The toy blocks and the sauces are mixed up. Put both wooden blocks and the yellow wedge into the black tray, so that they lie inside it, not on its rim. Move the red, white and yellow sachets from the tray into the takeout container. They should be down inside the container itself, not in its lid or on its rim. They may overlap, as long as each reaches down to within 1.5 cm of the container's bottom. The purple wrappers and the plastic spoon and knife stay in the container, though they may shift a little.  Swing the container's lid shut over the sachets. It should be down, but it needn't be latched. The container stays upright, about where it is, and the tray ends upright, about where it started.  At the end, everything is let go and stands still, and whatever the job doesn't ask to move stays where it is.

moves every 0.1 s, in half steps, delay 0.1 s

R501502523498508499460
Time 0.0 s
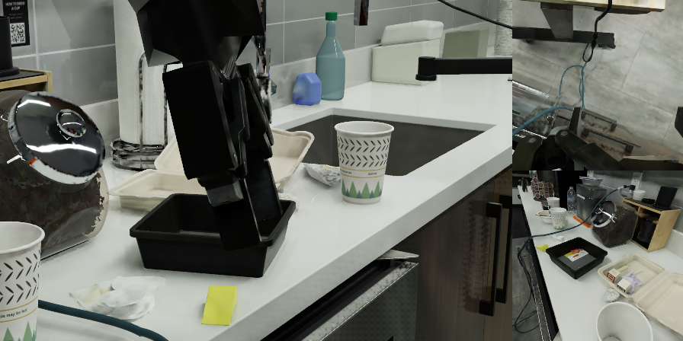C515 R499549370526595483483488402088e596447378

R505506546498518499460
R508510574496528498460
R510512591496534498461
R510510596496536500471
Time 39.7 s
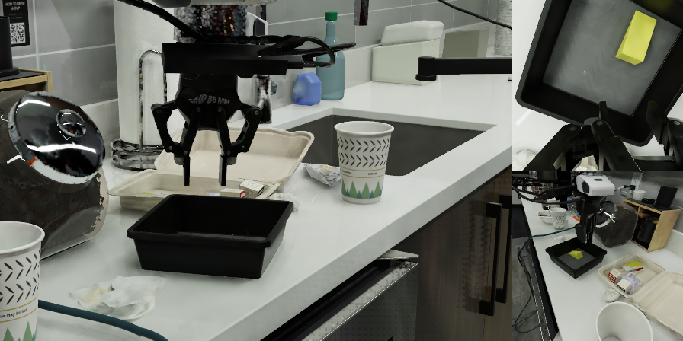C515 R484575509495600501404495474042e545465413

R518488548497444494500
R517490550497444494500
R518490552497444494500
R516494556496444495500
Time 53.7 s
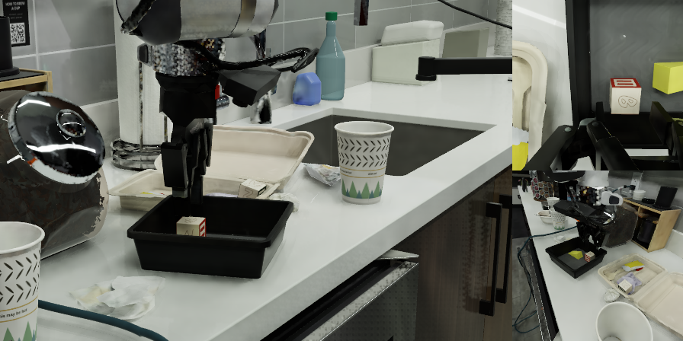C515 R479580510497600503476502403049e545469419

R540448573501510494500
R544474584499512493500
R541488590499512493500
R537498597499512493500
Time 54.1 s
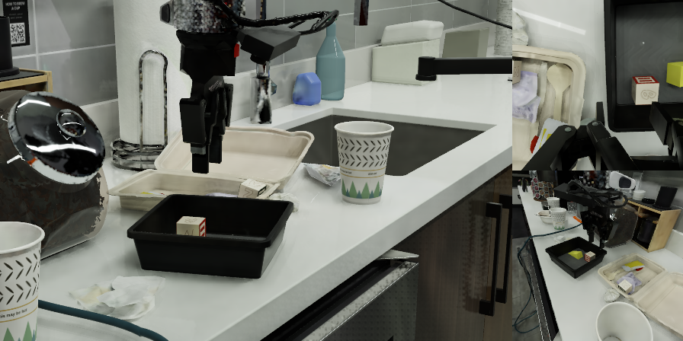C515 R486571520498600503470502405049e548468421

R533510601499512493500
R531518604499512493500
R527524603500510496500
R526528597500510496500
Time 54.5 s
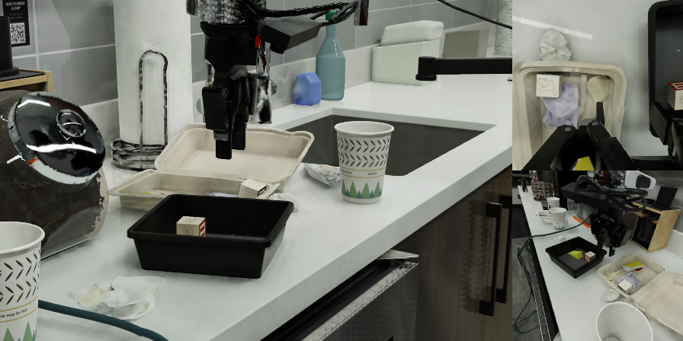C515 R493571532499600504464503407049e548472427

R519528587500508496500
R514526575498506495500
R508524563498504495500
R503522554500504496500
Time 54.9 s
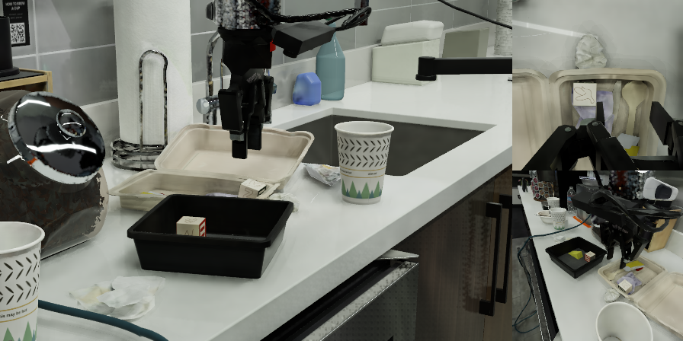C515 R498574542500600503460503408049e547478433

R499518540
R498516533
R500514530
R500512530498502495500
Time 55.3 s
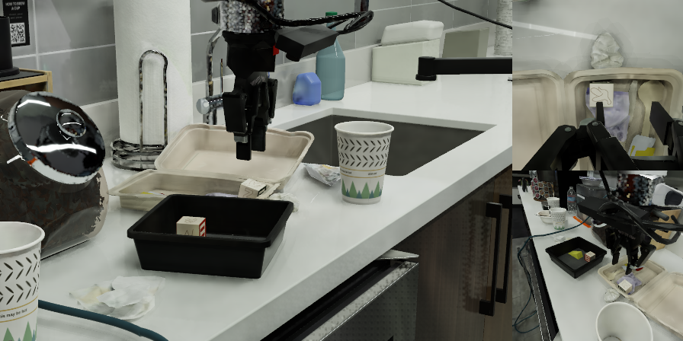C515 R499575546500600504459504409049e547482436

R502514530
R501516532
R502516530
R500516525
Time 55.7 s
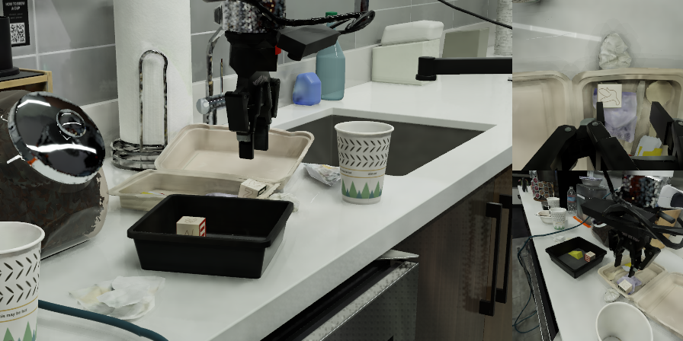C515 R500575549500600504459503409049e547484438

R497514519
R494512515
R493510512
R493506512
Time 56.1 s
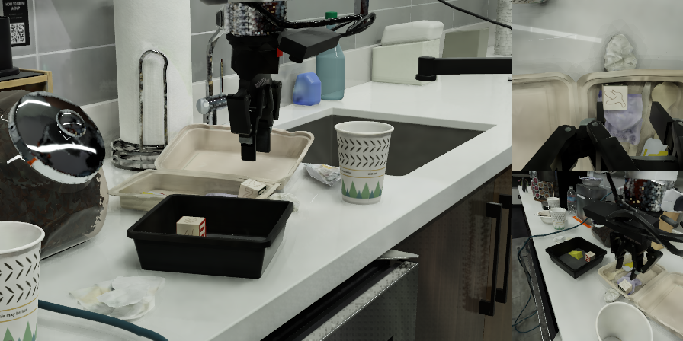C515 R501577550501600502459503409049e546487439

R493500512
R494494511
R495492504
R497492501
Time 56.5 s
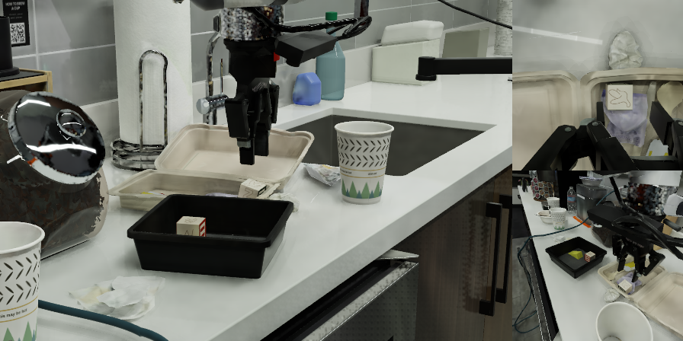C515 R500578551502600503459504409049e546489440

R499496497
hold
R502502496
R504502497
R504502497
R502502496
R502502496
R502502496
R502502496
hold
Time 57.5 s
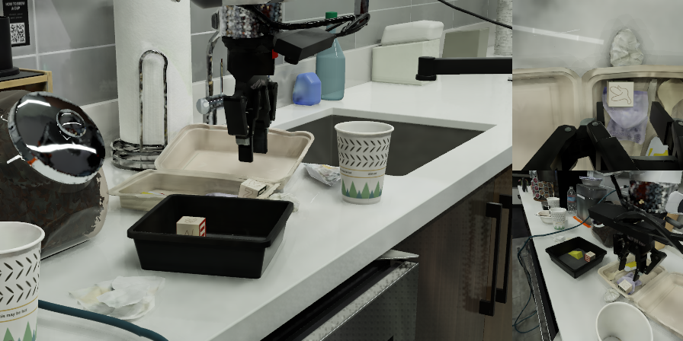C515 R500577551502600503459504409049e545489440

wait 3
R498496499
R497516501
R495534502
R494534503
